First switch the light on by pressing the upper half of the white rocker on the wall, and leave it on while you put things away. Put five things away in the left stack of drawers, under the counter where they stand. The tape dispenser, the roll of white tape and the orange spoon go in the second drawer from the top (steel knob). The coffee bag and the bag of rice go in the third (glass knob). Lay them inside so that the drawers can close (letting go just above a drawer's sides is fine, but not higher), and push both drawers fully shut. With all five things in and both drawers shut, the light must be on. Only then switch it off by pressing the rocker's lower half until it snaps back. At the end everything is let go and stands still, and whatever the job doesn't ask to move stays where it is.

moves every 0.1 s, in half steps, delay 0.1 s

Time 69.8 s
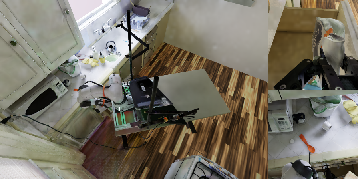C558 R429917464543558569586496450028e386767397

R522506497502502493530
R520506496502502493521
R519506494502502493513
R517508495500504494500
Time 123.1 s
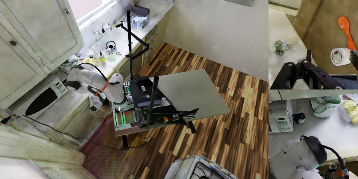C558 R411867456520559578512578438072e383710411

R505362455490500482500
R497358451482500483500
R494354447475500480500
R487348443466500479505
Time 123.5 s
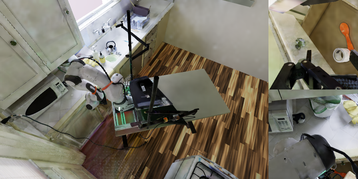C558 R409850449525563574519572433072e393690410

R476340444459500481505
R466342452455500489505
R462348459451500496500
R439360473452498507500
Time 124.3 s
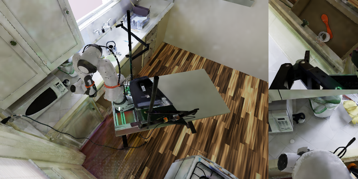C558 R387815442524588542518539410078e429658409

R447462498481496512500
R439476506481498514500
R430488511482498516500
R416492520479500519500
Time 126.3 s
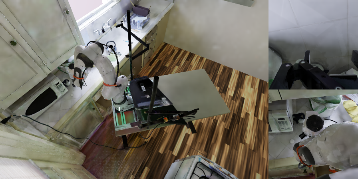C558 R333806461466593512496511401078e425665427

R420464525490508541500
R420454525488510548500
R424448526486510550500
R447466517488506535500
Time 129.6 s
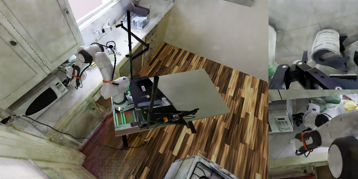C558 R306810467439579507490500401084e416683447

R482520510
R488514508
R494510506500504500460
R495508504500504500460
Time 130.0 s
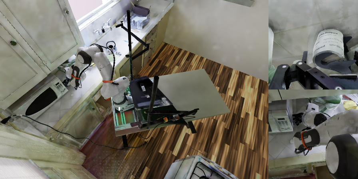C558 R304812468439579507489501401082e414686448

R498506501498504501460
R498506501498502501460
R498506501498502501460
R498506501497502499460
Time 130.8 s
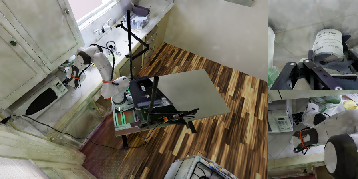C558 R304812469439579508488500401067e413686448

R501506497
R515504493
R528502489
R540496486
R553492482
R565482480
R575472477
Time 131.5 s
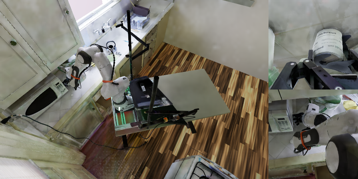C558 R305812468438578507487499401067e415685448

R589450477
R599426474
R582428481
R561438487
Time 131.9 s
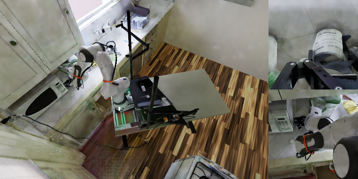C558 R314809466439579506488498401067e420681448

R543456489
R527466487
R519472488
R518472490
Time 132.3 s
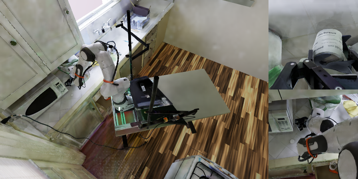C558 R318806465439579506489499401067e424677447

R516474497
R513478500
R507486502
R503494501
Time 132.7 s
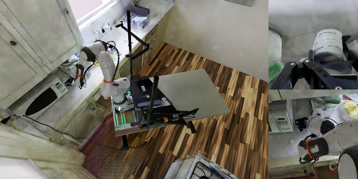C558 R320803464439579507488500401067e425675445

hold
R496502501
R494504502
R494504502
R494504502
R494504502
R494504502
R494504502
R494504502
R520500496502498485490
R543494491503496470490
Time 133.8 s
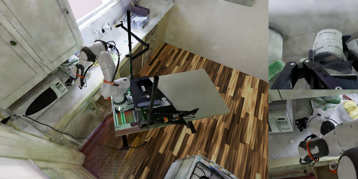C558 R320803464440580507488500401067e426673443

R567486481505494455490
R582470475509494447490
R590458460511496446490
R598454444513498446490
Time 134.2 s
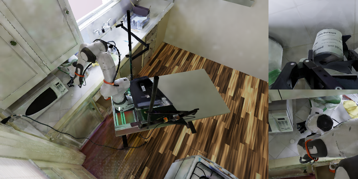C558 R328804462458591506492503400067e428667436

R588460446512498457490
R586464440513498460490
R587470437515500462490
R585476438514500464490
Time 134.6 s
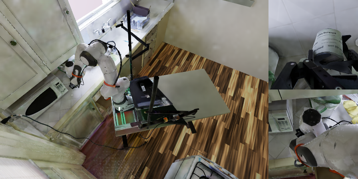C558 R338800453477597509496509400067e431660422

R586476433518500463490
R588474433522498464490
R583474437523498466490
R585474436525498467490
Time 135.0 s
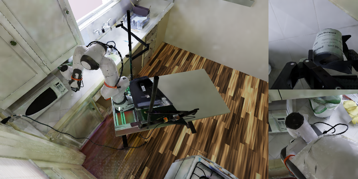C558 R347798442494599516500516401067e434656412

R587476437528498468490
R583480443528498470490
R586484446531496472490
R590488447533494471490
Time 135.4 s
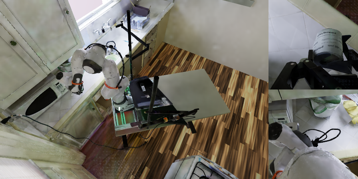C558 R357797433508596528505527404067e437655404

R583488456530494476490
R586500461531494478490
R589510468533492477490
R590516474531492478490
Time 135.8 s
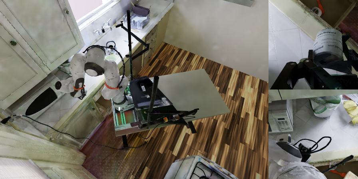C558 R368798425518589541513540409067e438654400

R588534479527492479490
R583548483523492480490
R581560485521490481490
R563550489514494485490
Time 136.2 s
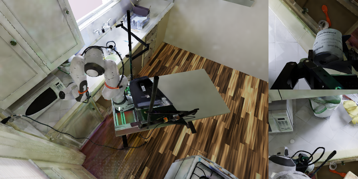C558 R379804423522581554521550416067e435655401

R558556492512492486490
R557560501512490486490
R563570506512488486490
R554558504511492488490
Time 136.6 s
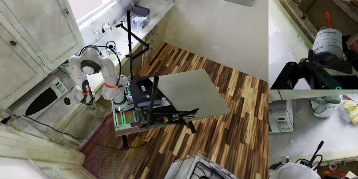C558 R386813422523577560529553420067e426659407

R549564510509492489490
R543568518510490491490
R543576524512486490490
R538562520510490491490e432552523
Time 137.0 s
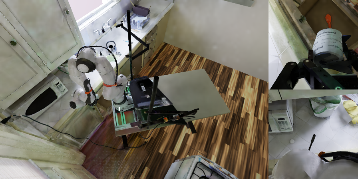C558 R392823424521574563535555424067e417665413

R534566521508490493490e429558522
R527570525509488495490
R525576534511486495490
R523562528511490495490
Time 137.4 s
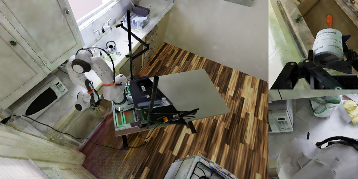C558 R397834427518573566541556428067e407674418

R522568531509490495490
R519572534510488497490
R521580540510486499490
R518564532510490497490
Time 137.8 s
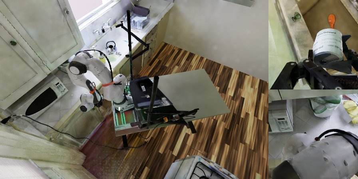C558 R400844432514571569545557432067e399684422

R519566534510490499490
R516568539508490500490
R516576545509488501490
R514560540509490501490e461568495
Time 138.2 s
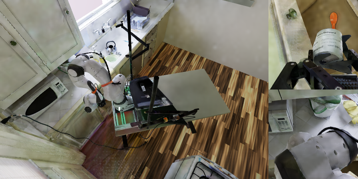C558 R402855437510570570548558435067e393694424

R515564541509494503490e463574497
R510566545510496505490
R507574550509498508490
R506554540508498506490
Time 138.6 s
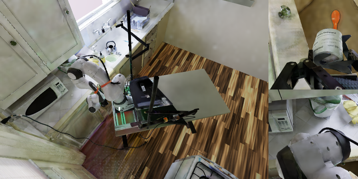C558 R404865442506569572548561437067e389704426

R510556547508512512490
R508558554510524518490
R506544546509522516490
R514554546506526513490
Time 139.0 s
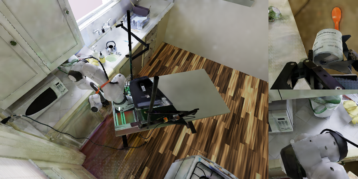C558 R405873449506568573538566435067e387713429

R522560543504526511490
R524562543503528510490
R522548531502520506490
R520544523499516504490
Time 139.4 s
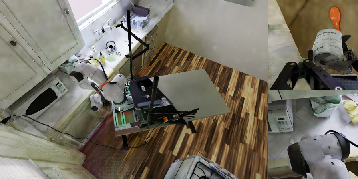C558 R407881455511567573526569432067e387721434

R518540517499514503490
R517536514499512503490
R515532514500512500490
R514528512500510500490
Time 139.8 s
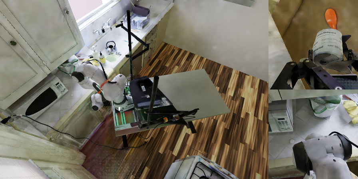C558 R409886457514568572521569431067e388726437

R514524510500510500490
R516520510500508500490
R516518510500508500490
R516516510500508500490
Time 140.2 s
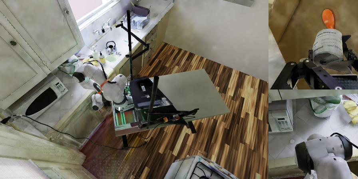C558 R410890458516568571518569430067e388729438

R513514509499506498490
R510508505499504498519
R508504504499504498519
R507500502499502498519
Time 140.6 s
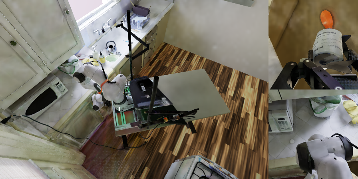C558 R410891459517568571516569430074e389731439

R507500502499502498512
R509500501
R509498501
R507498502
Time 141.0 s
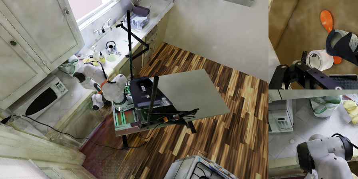C558 R411892459517569571516569429086e389731439

R506498500
R504498501
hold
hold
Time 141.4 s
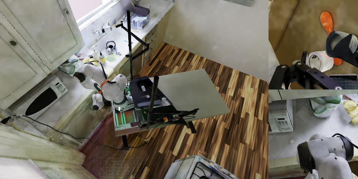C558 R411892459517569571516569429086e389731439

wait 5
R491456486501498504500
R480416475503496510500
R466386452504494511500
R455366435504494511500
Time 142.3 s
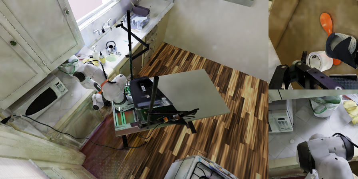C558 R411887456516570570516568428086e389726438

R471364413505490496484
R493372397505486482484
R515398401506482471475
R528422410505482469485
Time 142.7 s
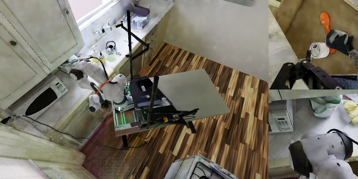C558 R409872441519569570523566428070e388714431

R532444427504484472489
R536464434501484470485e485488446
R538476434499484469489e485502450
R530484442499486471492
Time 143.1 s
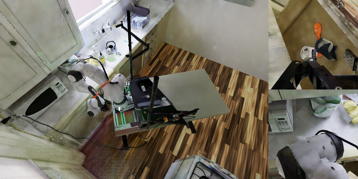C558 R416867429525567570539559429048e385711424

R532496436499486471490
R537510432498486467490
R534516441499486471492
R532530440499486469489
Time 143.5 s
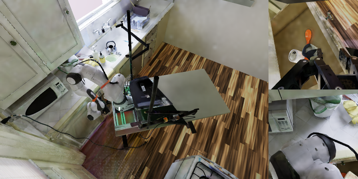C558 R422866419531565569552549430038e383714419

R530540436498484467489
R525540444497486471492
R523552447500484473488
R521558454500484473488e485588450
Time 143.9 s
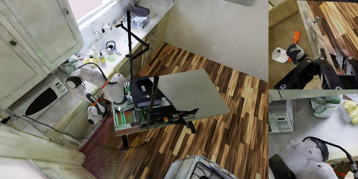C558 R428871411536563569564538433025e381723415

R519558461501484475490
R508544472503488482500
R500540492504486486486
R491538505507486489486
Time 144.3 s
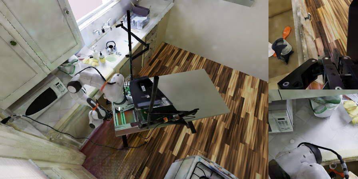C558 R431878405538560570572529436015e379732410

R489536512508486491486
R487534512506488494495
R489530512507488496500
R488528510507488496500
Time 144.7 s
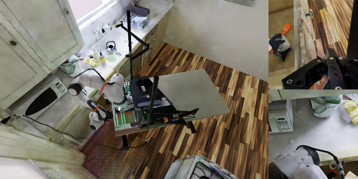C558 R431882407538558572576526440001e379737408

R486526510507488496500
R486526509505488496500
R486524509506488498500e501524462
R488518508506490500500e499518465
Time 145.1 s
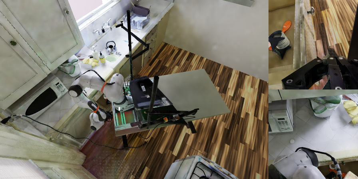C558 R430885407537557574579523443001e379740406

R489512505504492501500
R490508503504494501500
R492506502
R492506502
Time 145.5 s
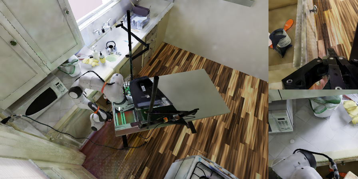C558 R430886408535556575580524445001e379741404

R492506502
R494506502
hold
hold
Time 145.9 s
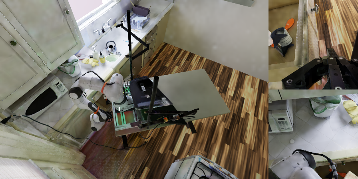C558 R429887408534556576581525446001e379742403

hold
hold
R501496502
hold
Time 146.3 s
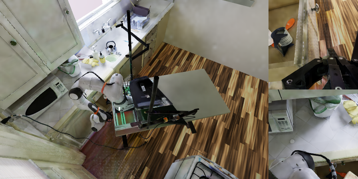C558 R429887408534555577581525447001e379742402

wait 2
R488498508505492503500
R474498518509484503500
R462500524513476507500
R452504527513470507500
